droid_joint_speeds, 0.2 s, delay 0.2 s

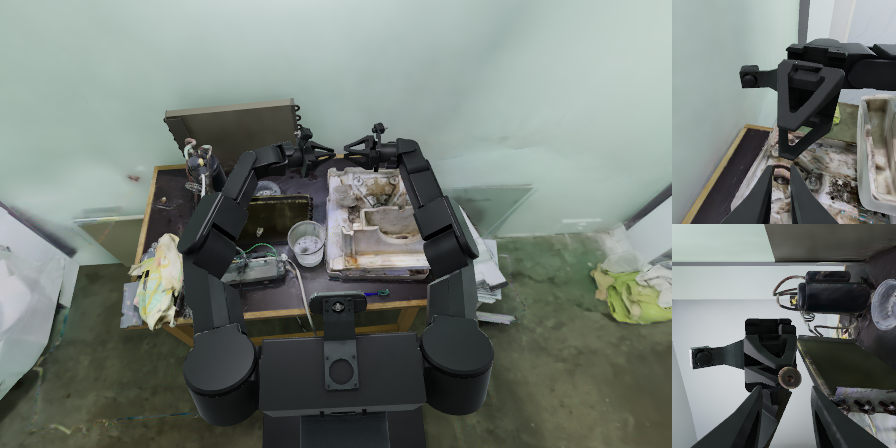R joints -58 13 36 -41 -127 -1 73, 625 -51 266, 9 100 0, 0 0 -100, 33. L joints 66 -17 -55 45 56 -54 -14, 619 -2 272, 26 -94 -22, -96 -26 -1, 12. Camera -119 -3 1198, 48 0 -88, -4 -100 -2

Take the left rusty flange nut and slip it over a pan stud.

[0.05, -0.14, -0.29, -0.02, 0.40, -0.09, 0.04, 0.56, 0.00, 0.00, 0.00, 0.00, 0.00, 0.00, 0.00, 1.00]
